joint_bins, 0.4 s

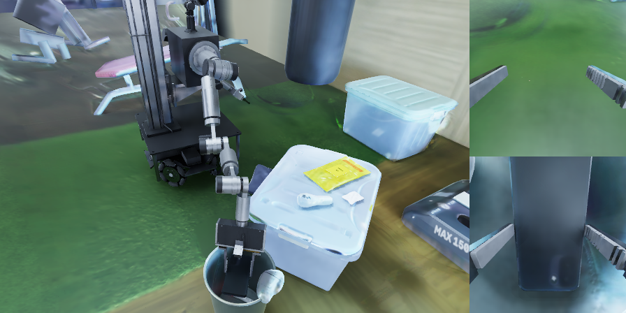R joints 76 -50 24 -53 -7 76 18, -105 -947 247, -20 -28 -94, -82 58 0, 81. L joints -79 -88 104 -101 17 43 -21, 595 389 218, 75 1 -66, -1 -100 -3, 92. Torso joints 105. Base. Camera -355 -1459 1104, 35 75 -56, 91 -42 0

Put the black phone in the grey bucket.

129 128 128 136 127 120 128 255 128 128 128 128 128 128 128 255 128 128 128 128
